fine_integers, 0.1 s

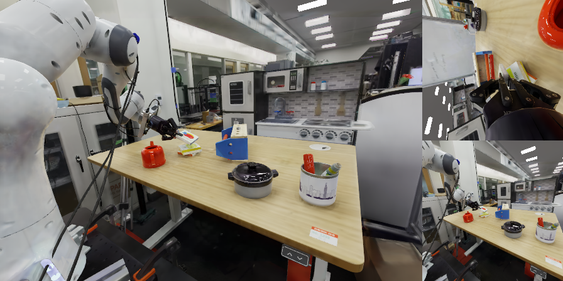R 614 205 104, 25 -84 -48, -12 47 -87, 14. Camera -24 -431 331, 79 55 -28, 55 -83 -8
61449,20476,10360,-3438,25534,-14998,1413

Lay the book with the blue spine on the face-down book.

61557,19953,8460,-3373,25621,-15402,0
